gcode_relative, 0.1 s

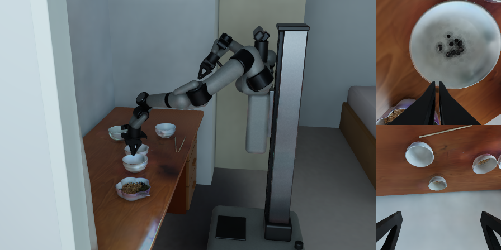R 272 -240 370, 55 7 -83, -1 100 8, 89. L 531 176 106, 10 -6 -99, -79 -62 -4, 4. Camera 70 1790 845, 12 -93 -34, -99 -13 0

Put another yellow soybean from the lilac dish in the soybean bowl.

T2 G91 G1 X2.8 Y-23.4 Z0.2 A0.1 B-0.2 C0.0 S2.4
